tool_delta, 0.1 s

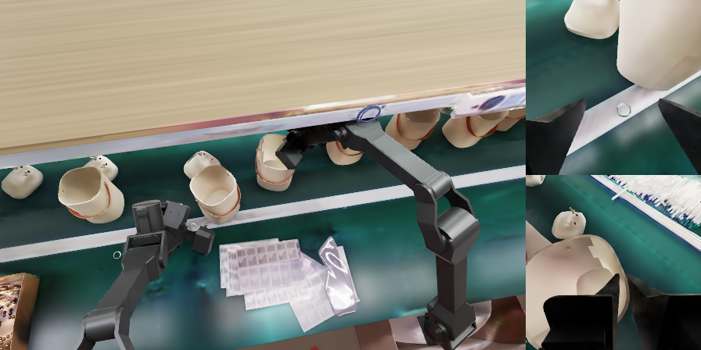R 67 672 466, -52 77 36, 56 -1 83, 6. L -201 789 272, 21 77 60, 94 1 -33, 86. Camera 822, 0 88 47, 100 0 0

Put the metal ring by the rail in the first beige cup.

R500500500500500500494 L498502502499500501500
